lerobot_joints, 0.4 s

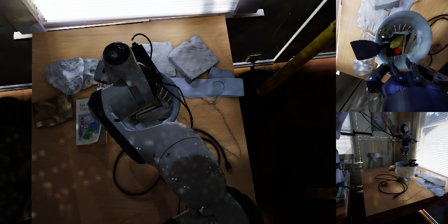R joints -17 35 32 -93 -21 123 -91, 675 113 239, 0 1 -100, -92 -40 0, 46. Camera 343 34 1265, 24 -4 -97, -16 -99 0
{"j1.pos": -17.1, "j2.pos": 35.5, "j3.pos": 32.0, "j4.pos": -92.9, "j5.pos": -21.4, "j6.pos": 122.8, "j7.pos": -91.3, "grip.pos": 52}

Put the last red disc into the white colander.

{"j1.pos": -17.5, "j2.pos": 34.3, "j3.pos": 32.3, "j4.pos": -94.3, "j5.pos": -21.0, "j6.pos": 122.7, "j7.pos": -91.6, "grip.pos": 52}
